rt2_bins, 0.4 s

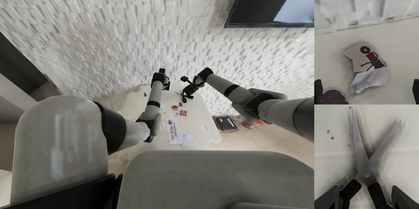R 642 -158 32, 32 28 -91, 66 -75 0, 51. L 691 37 73, 71 -9 -70, -16 -99 -4, 89. Base. Camera 64 63 517, 69 0 -72, 1 -100 0

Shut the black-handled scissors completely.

0 128 128 128 128 128 128 107 111 134 136 128 129 128 0 128 128 128
